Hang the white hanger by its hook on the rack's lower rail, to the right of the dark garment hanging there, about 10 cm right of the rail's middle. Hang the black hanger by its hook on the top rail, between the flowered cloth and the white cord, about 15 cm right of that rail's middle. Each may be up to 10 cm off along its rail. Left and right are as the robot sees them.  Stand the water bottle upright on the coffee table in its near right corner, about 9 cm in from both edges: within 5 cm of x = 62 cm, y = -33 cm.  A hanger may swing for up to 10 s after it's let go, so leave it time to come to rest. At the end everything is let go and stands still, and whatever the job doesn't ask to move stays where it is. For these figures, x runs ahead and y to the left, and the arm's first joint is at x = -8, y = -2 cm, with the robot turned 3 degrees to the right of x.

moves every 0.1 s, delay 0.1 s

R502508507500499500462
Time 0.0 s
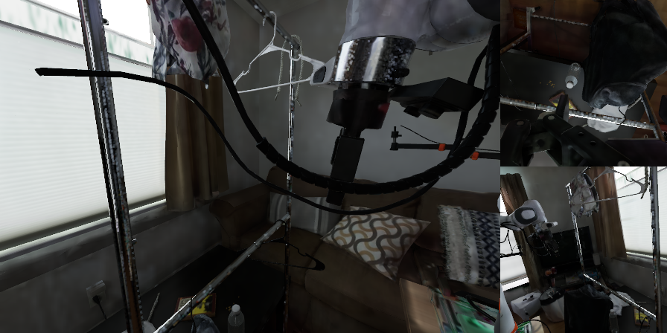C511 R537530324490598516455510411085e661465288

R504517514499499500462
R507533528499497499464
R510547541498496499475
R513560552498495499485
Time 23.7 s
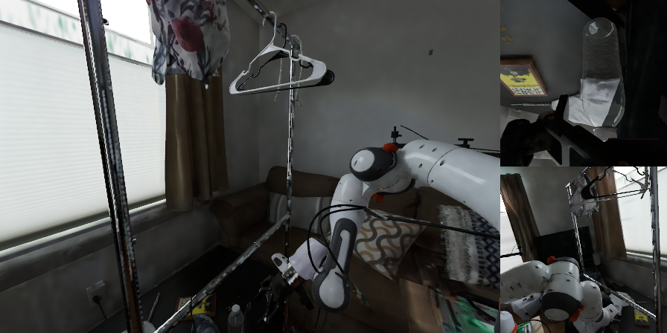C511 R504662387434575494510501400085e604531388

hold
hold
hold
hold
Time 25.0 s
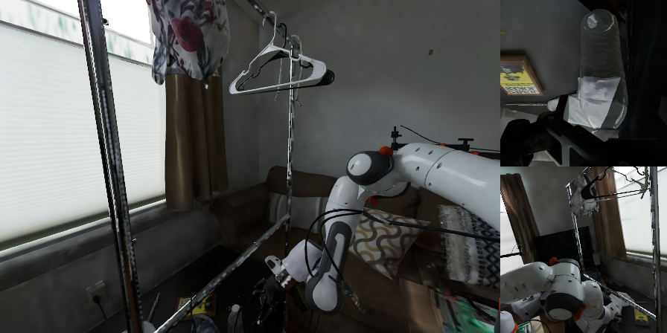C511 R496666385434574492511499401085e600537387

R462527500500501506500e493551493
R468524502501501505500
R479517503501501504500
R487511504501501503500
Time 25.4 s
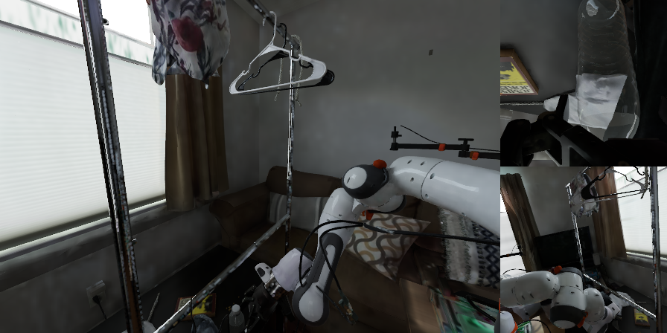C511 R487672384431572492511499401085e598546385

R493506504
R496503503
R497502502
R498502500
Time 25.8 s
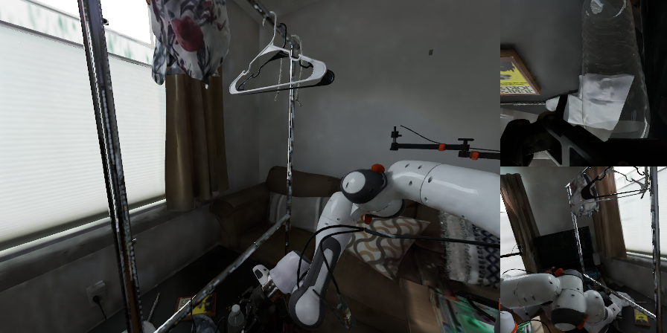C511 R486673385431572493510499400085e597549384

R498502499
R500502499
hold
hold
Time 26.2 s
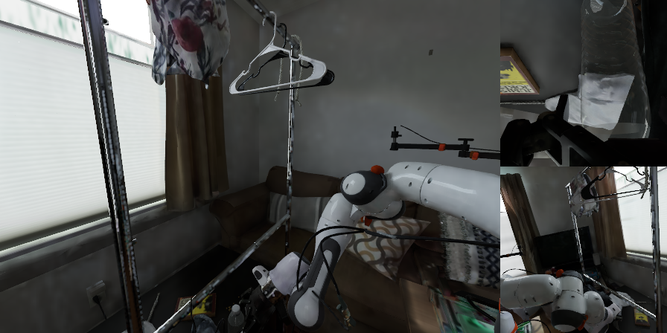C511 R485673384430571493510500401085e597550384

R501499502
R501499502
hold
hold
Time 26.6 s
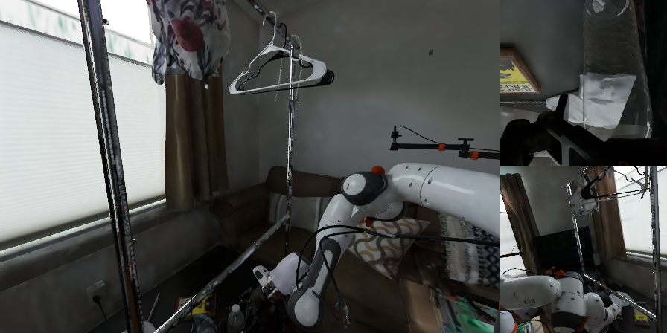C511 R485673385430571493510500400085e598551384

hold
R500500499500500500460
R500500499500500500460
R500499499500500500460
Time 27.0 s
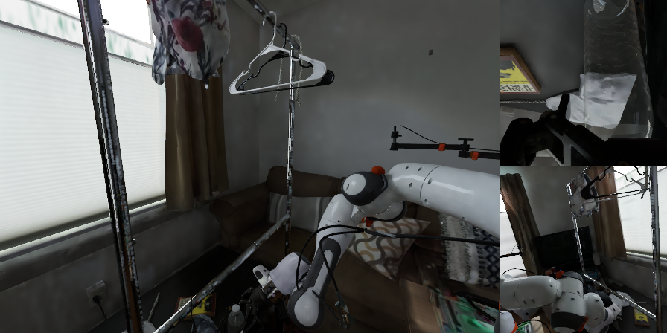C511 R485673385429571493510500400072e598551384

R500499499500500500460
R500499499500500500460
R501500499500500500460
R501500499500500500460
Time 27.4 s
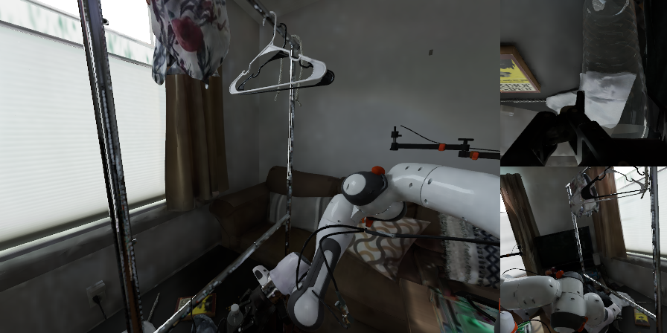C511 R485673385429570493510500400055e598551384

R501500499500500500460
R501498499
R501497499
R501491499
R501485499
R501485499
R501485499
R501485500
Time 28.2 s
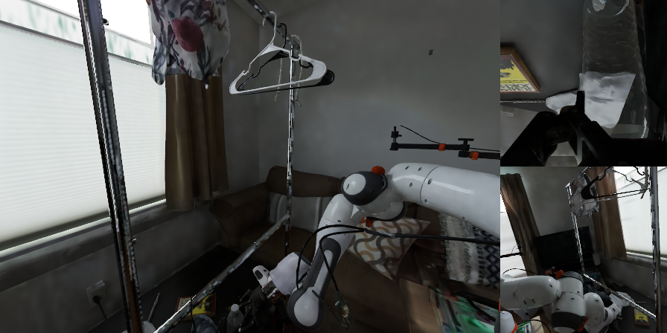C511 R485673385429570493510499400055e598550385

R501485502
R501486502
R501490503
R501494502
